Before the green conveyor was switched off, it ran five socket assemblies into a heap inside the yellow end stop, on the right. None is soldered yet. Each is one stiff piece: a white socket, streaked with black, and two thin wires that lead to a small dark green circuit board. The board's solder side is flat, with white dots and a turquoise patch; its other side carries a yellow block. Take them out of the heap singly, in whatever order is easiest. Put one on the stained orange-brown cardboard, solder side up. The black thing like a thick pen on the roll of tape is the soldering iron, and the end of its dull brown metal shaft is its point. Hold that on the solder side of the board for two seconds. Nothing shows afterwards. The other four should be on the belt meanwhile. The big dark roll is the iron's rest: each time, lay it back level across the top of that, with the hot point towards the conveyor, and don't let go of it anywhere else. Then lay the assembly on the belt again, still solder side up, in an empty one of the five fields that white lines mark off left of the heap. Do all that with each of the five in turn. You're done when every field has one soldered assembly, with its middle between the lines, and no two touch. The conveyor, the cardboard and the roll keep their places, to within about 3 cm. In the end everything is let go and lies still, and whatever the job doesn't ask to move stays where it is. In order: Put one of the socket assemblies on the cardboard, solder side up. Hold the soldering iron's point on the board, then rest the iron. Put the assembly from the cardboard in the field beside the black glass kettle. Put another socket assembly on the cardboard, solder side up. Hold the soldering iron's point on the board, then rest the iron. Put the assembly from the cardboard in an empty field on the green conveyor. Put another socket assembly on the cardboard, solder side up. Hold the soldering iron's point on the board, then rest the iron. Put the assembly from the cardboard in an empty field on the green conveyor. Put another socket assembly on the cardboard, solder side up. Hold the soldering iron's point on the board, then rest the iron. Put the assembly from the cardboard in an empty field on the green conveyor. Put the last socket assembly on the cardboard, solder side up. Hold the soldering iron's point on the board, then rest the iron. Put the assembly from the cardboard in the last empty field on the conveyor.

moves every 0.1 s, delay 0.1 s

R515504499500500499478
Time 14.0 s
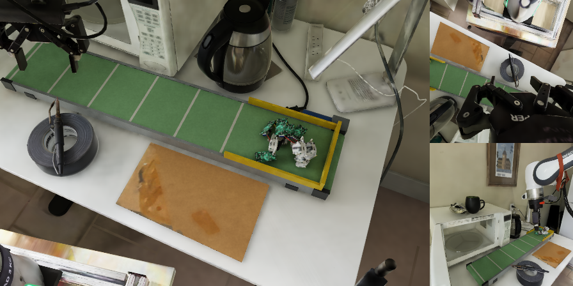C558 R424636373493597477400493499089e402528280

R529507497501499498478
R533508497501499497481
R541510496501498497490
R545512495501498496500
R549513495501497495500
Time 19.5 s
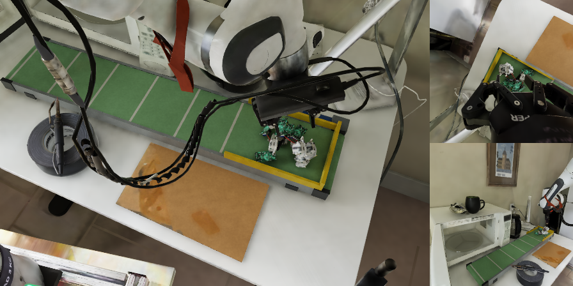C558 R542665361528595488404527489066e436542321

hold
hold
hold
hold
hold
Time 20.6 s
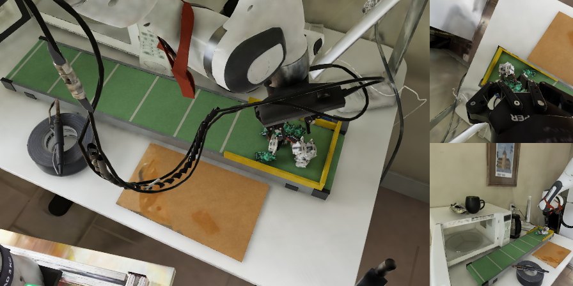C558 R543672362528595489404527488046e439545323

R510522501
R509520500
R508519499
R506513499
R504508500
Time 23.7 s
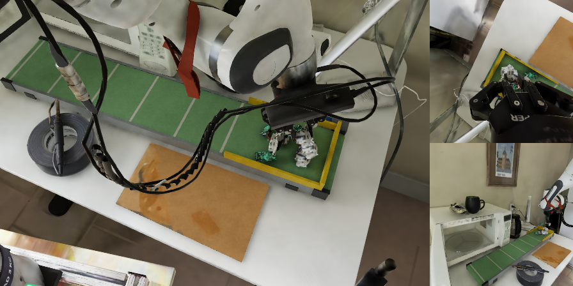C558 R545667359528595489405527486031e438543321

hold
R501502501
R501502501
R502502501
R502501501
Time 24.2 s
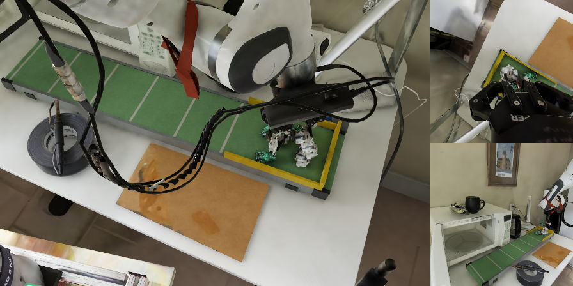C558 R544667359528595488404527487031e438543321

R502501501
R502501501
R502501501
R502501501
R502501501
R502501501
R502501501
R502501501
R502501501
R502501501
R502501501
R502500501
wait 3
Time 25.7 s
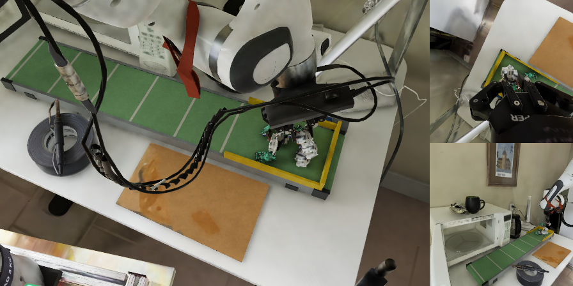C558 R545667359528595488405527487031e438543322

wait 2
R486505496500504502490
R472510492501509503490
R466512491500510504490
R456513488500512505490
R451511486500513506490
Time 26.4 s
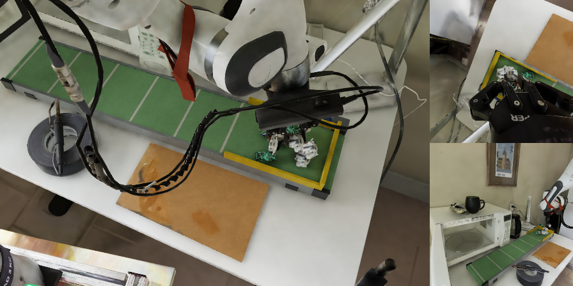C558 R539671358525596486403525496031e437543322

R446509483501514506490
R454504485501511505490
R452503484501512506490
R450504484501513506490
R445506483501515507490
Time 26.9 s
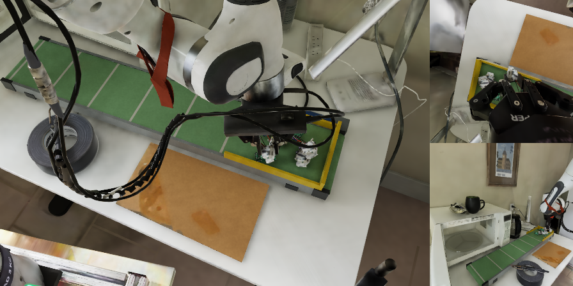C558 R526677354517597482403519511031e434541321

R452504486502512506490
R451505486502512506490
R449506486502514506490
R444508485503515507490
R451505488503513506490
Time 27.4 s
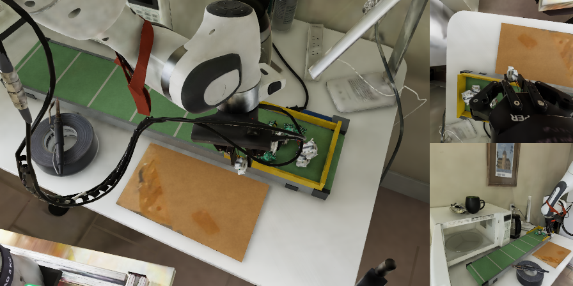C558 R511682350509597480405515527031e431539319

R451505489503513506490
R450505489503514506490
R445507488503516507490
R453505490503513506490
R452507490503513506490
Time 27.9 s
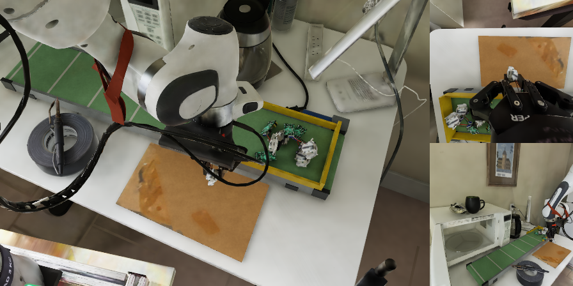C558 R496687345500598479410509542031e429537317

R452510490504514506490
R450512491504515506490
R456511493504513505490
R464512496504511504490
R472513498504509503490
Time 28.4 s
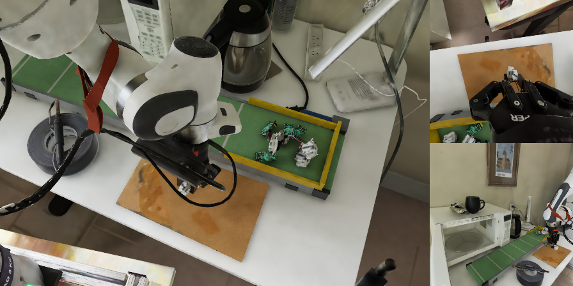C558 R483692341490597480416503555031e427537317

R477513500504508502490
R482513499503507502490
R485513499503506501490
R489510499502505501490
R492510500502503500490
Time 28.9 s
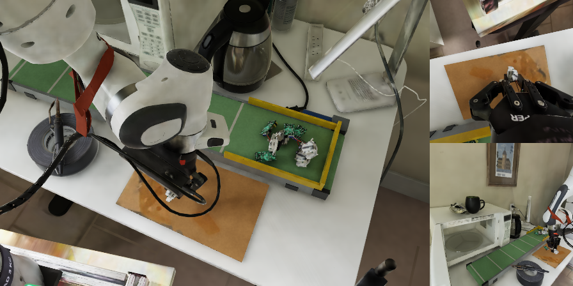C558 R477696341487597482420501560031e428537318

R494510500502503500490
R495510500503502500490
R495511500502502500490
R496510499
R497508500
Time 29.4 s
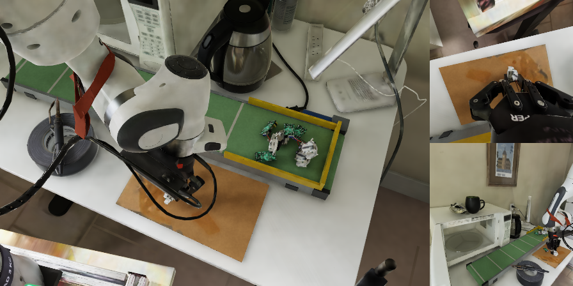C558 R476699341487597481421501561031e429539320

R497505500503501500490
R498502501503501500490
R498501501503501500490
R498500500503501501522
R498500500503501501522
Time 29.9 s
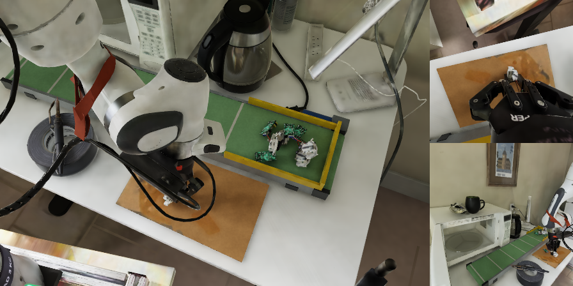C558 R476701341487597482422501562031e430539321

R498500499502500501522
R498500499502500500515
R498500499501500500506
R497499500
R498499500
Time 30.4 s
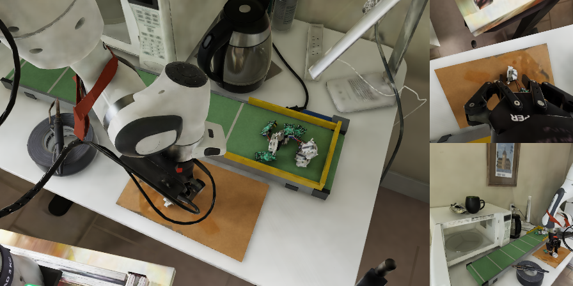C558 R476701341486598484422499562053e430539321

hold
hold
hold
hold
hold
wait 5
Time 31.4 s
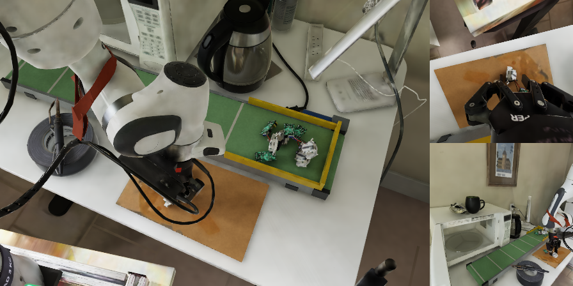C558 R476701341486598484422499562053e429538320

hold
R496485504500499500500
R492470508
R480465514500493500493
R468465516499488500493
R460469517499485500500
R455477516498484500500
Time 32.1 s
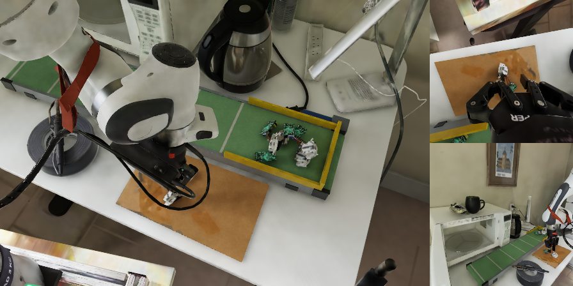C558 R470692347488598485416498554046e423534314

R454483515498484499500
R455486515498484499500
R455488515498484499500
R456489516498483499500
R457489516498483498500
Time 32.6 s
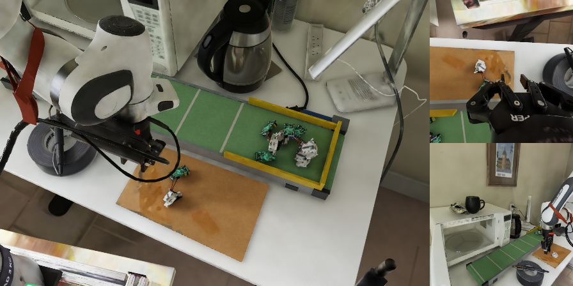C558 R452687355491598484406497534046e416531308

R457489516498483498500
R457489516498483498500
R458488516498483498500
R459488517498483498500
R459488517498483498500
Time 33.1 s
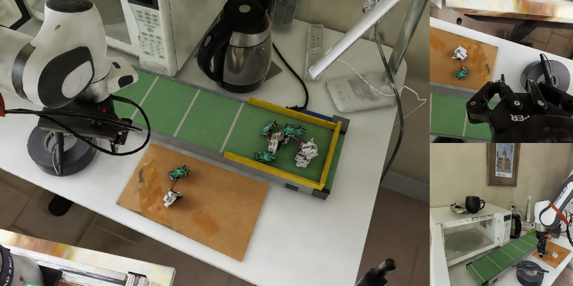C558 R435684363495599484401497512046e410529305

R459489517498483497500
R459490517498483497500
R462490516498484497500
R468491515498486497500
R474491513498489497500
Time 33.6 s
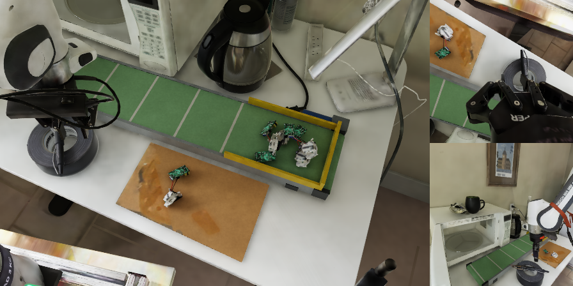C558 R419682369499599485400498490046e406529303

R485493510498493497500
R488494509497494498500
R490495508497494498500
R490495508497494498500
R491496507498494498500
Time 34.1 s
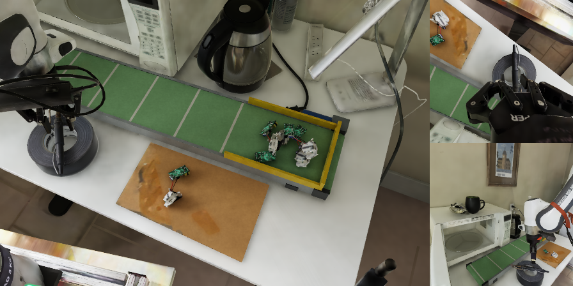C558 R413680372501599485402498482046e404529303

R492496507498495498500
R492497506497495498500
R493496507497495498500
R492497507497495498500
R495497506498496498500
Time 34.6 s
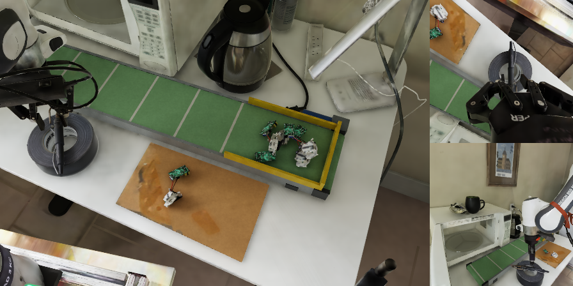C558 R410679374502599485402499478046e404529303

R498498504497497498500
R500499503497498498500
R501499502497498498500
R501499502497498498500
R501499502497498498500
R501500503498498498500
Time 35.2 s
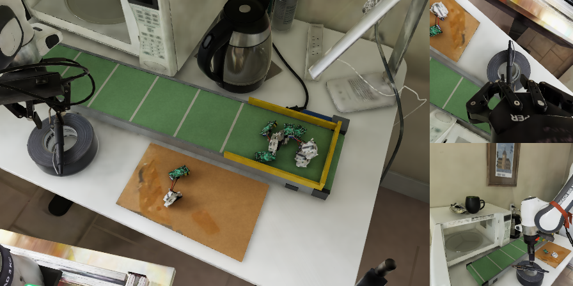C558 R409678374503599484403499476046e403529303

R501501503
R500502502
R500503501
R500502500
hold
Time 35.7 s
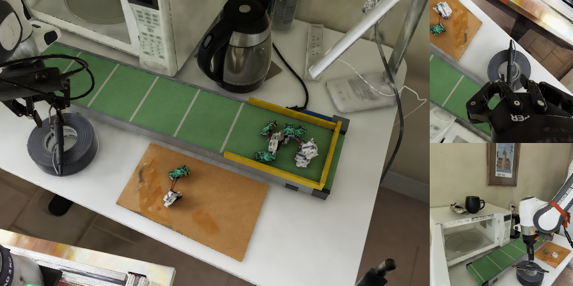C558 R409679375504598483403500474046e403529304

hold
hold
hold
R501513497
R501526495
R501533494
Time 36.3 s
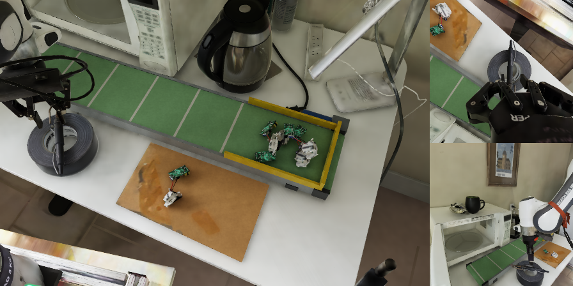C558 R409680374505598482403500475046e404529307

R501536494
R501533494
R502528496
R502519498
R502511499
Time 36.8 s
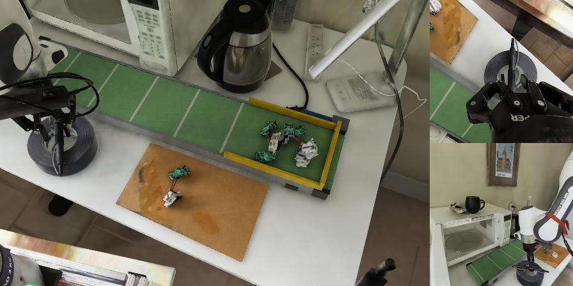C558 R409691372505598481403500475046e404532315

R501505500503500500460
R501502501503500500460
R501501501503501500460
R501501500502501501467
R501501499502500501476
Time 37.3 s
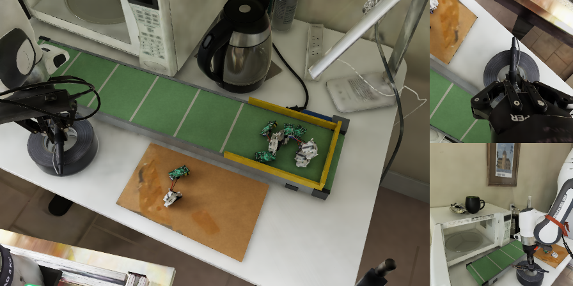C558 R409692373505598482403500475020e405533317

R501501498501500501481
R501501498501500500481
R501501498501500500481
R501501498
R501501498
R501501498
R501501498
R507488494500501501490
R514475489
R522471484497509502490
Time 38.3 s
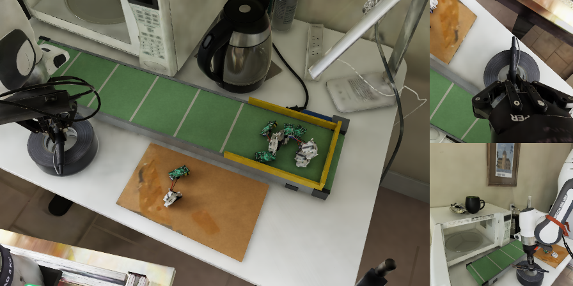C558 R410691372505598483403500476020e405532316

R526469478493515504490
R527473476491520505490
R526477476489522506490
R525482478489523507490
R524484480489523508490
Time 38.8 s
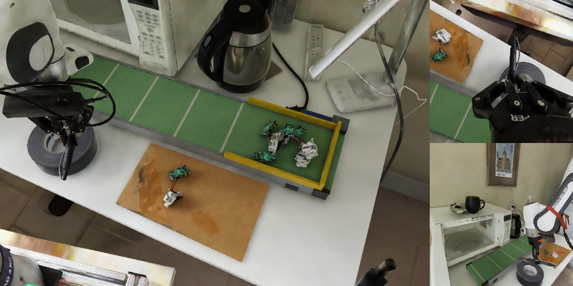C558 R422684364497596473400497499020e407530309

R523486481489524508490
R522486482488525508490
R522488483488525507490
R522489485488525507490
R522491485488525507490
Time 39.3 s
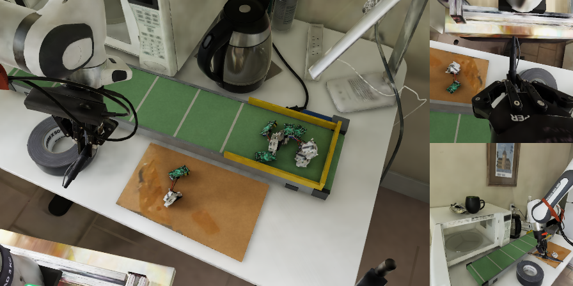C558 R433681355482591463405493529020e412530309

R522491486488526508490
R522491486488526508490
R522491487488526508490
R522491488488526508490
R521491489489525508490
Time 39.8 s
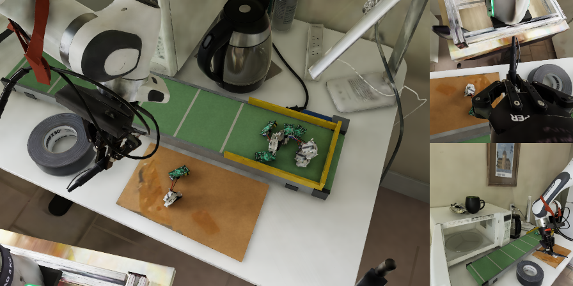C558 R444678347465584459419495558020e417532312

R513492495492519507490
R511493497493517507490
R507493499493515506490
R507492500494514506490
R506492501495513506490
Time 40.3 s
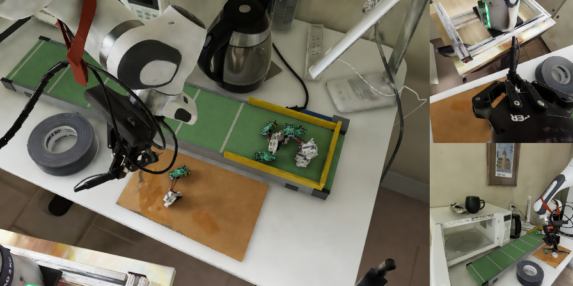C558 R451677342454579459432499574020e422534315

R503493503497510506490
R501494504497509505490
R500494504497509505490
R501493504497509505490
R502493504498509506490
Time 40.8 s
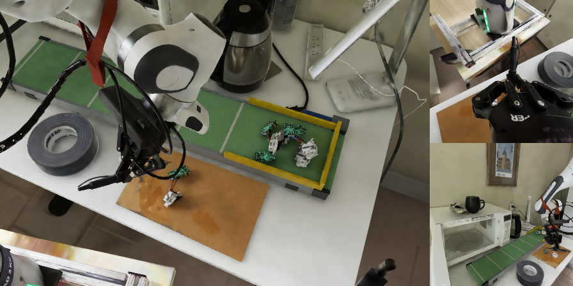C558 R453677340449576460439502580020e424536317

R502493504498509506490
R500493505499507505490
R497494507500506505490
R495494509500504504490
R494494509500504504490
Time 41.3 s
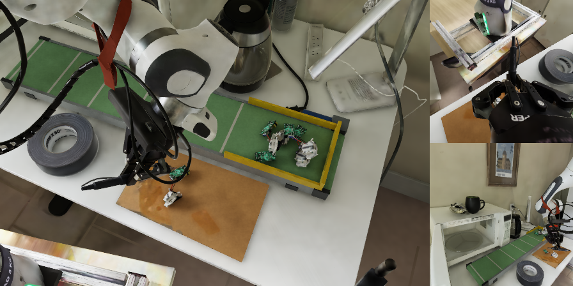C558 R456676339447575461444503583020e426537318

R494494509501503504490
R493494509501503504490
R495495507501502504490
R497497505
R499499503
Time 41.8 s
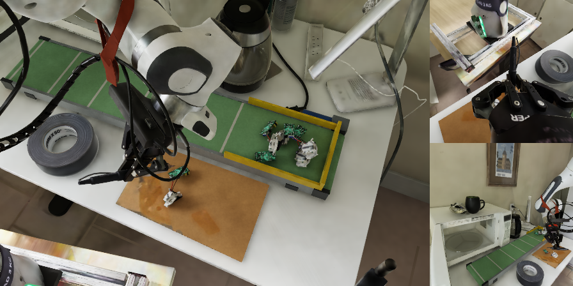C558 R454675341443573463446501584020e426537318

hold
hold
hold
hold
hold
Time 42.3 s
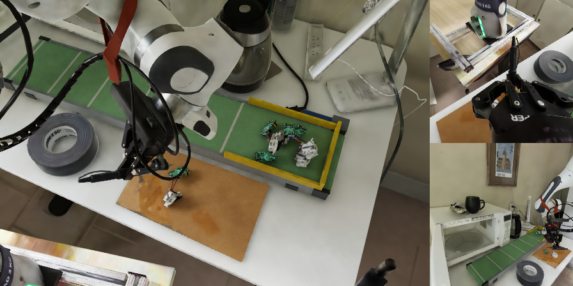C558 R454675341442573463446500584020e427537319

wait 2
R505508499
R509514498
R511519497
R510520497
R507520499
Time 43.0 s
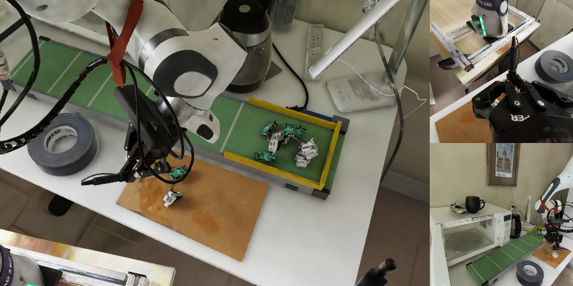C558 R456677340441572463446499584020e428539321

R504518500
R502516501
R502512501
R501512500
R501512499
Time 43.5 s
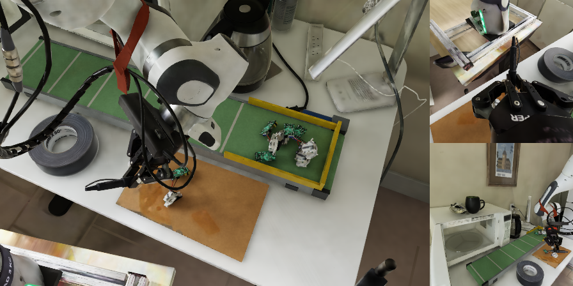C558 R456681339441571462446499584020e430541324

R501511499
R501509499
R501508499
R501508499501500497490
R501508499501500497490
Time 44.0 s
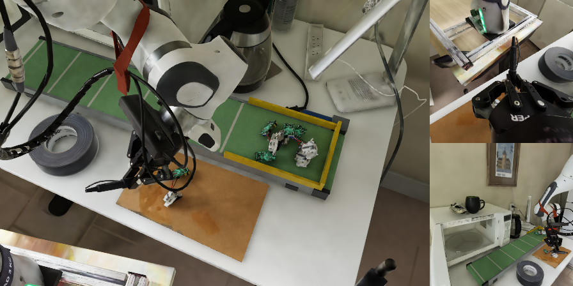C558 R455682339441572463446499584020e430541324

R500507499
R500505499
R500503499
hold
hold
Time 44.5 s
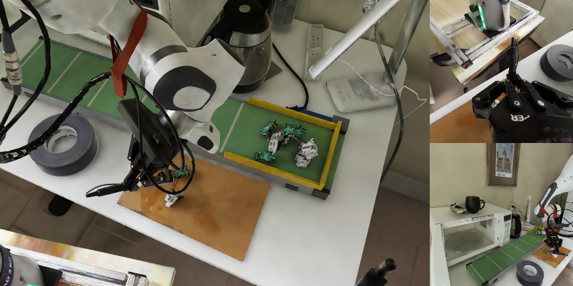C558 R456684339443573463446500584020e430541325

R499500500
hold
hold
hold
R499500500
R499500499
R499501499
hold
hold
hold
R499501499
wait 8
R494488505
R488476511500499500490
R477475520503495497490
R467475526507491495490
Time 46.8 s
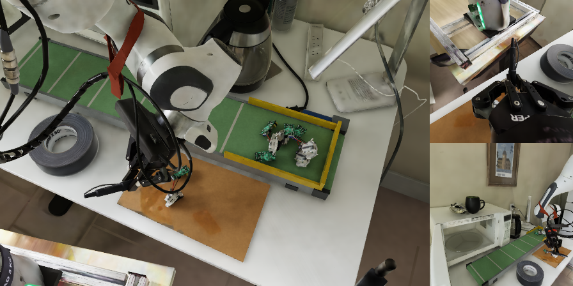C558 R454684341444574462445500583020e428540324

R462479527508490494490
R459485527510488492490
R459490525511487491490
R463493523510488491490
R463494522510488491490
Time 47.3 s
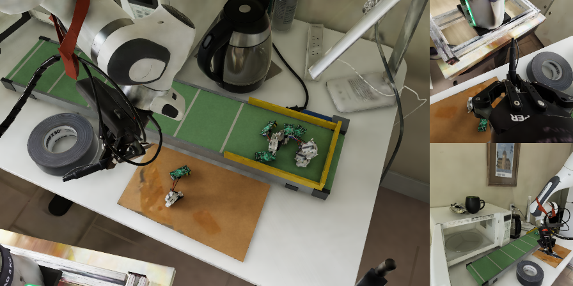C558 R439681352456582463433497574020e419535318

R464495523511487491490
R466495523511487491490
R465495524511487491490
R464494525511487491490
R466494524510487491490
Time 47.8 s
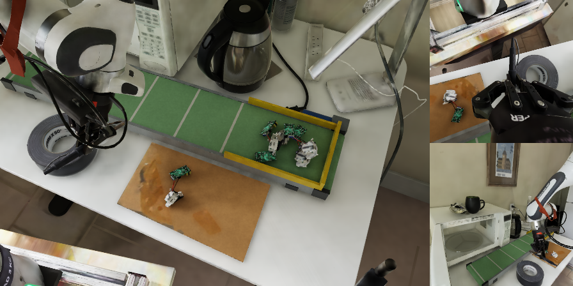C558 R425682362470589467422497563020e412532314

R466498524510487491490
R469501523510487491490
R473503520509487492490
R481501515507490493490
R488504511505492494490
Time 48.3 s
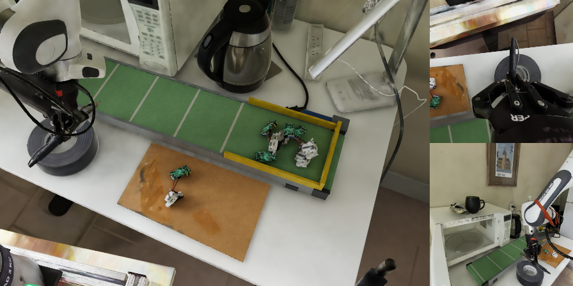C558 R412685370482595474414497551020e407531314

R494507509505493495490
R497509508504494495490
R497510507503494496490
R498508506502495496490
R499508505501496497490
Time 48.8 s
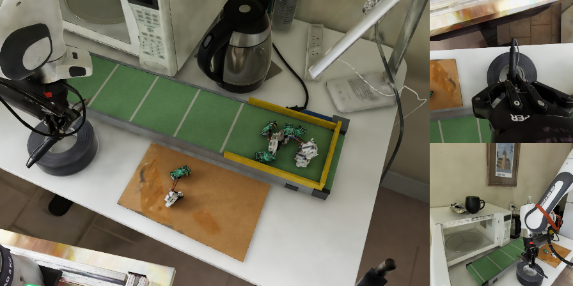C558 R409688372486596477412498547020e406532315

R500507505501496498490
R501508504501497498490
R501508505501497498490
R501506504500497499490
R500504504500497499490
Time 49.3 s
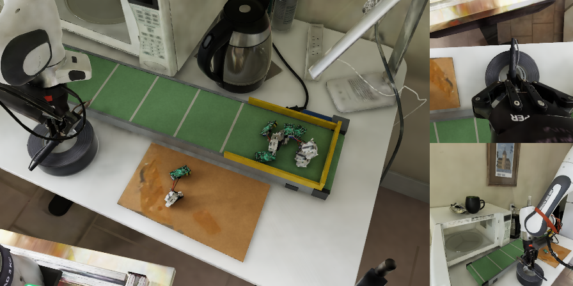C558 R409691372487597477411499546020e406533318

R500501505501497499490
R500499507501497499490
R500499507501497499490
R500499507501497499523
R500499506501497499523
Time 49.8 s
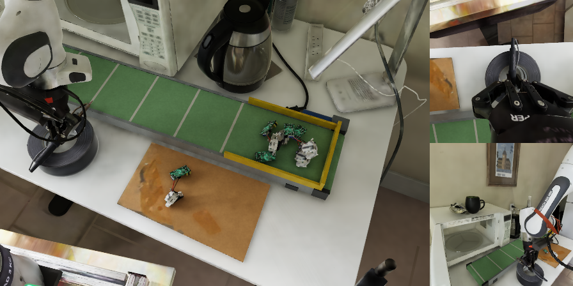C558 R409692372488597477411499546020e406533319

R501499504500498499523
R502500502500499499515
R503500500500500500506
R502500499
R502500499
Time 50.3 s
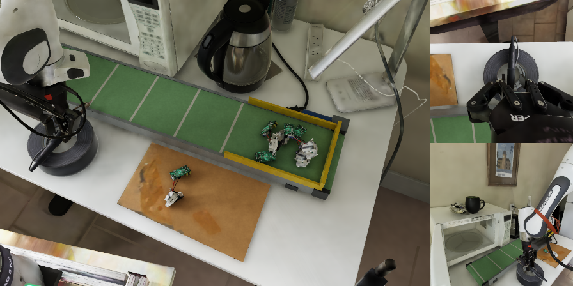C558 R409691374489597478410500544043e406533320

hold
hold
hold
hold
hold
